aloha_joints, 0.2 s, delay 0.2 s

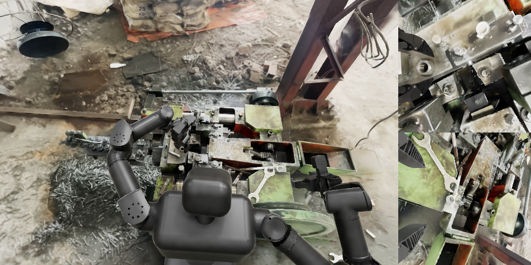R joints 62 -52 -99 -143 -72 81 36, 264 -441 160, 53 22 -82, 38 -92 -1, 94. L joints -95 34 -99 -80 159 71 67, 448 143 24, 0 0 -100, -46 -89 0, 38. Camera -179 20 1173, 55 2 -84, 6 -100 1
[-1.665, 0.599, -1.722, -1.390, 2.775, 1.242, 1.161, 0.40, 1.090, -0.902, -1.725, -2.500, -1.264, 1.420, 0.622, 1.00]

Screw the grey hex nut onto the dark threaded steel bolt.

[-1.715, 0.600, -1.745, -1.393, 2.856, 1.253, 1.202, 0.42, 1.090, -0.902, -1.725, -2.500, -1.264, 1.420, 0.622, 1.00]
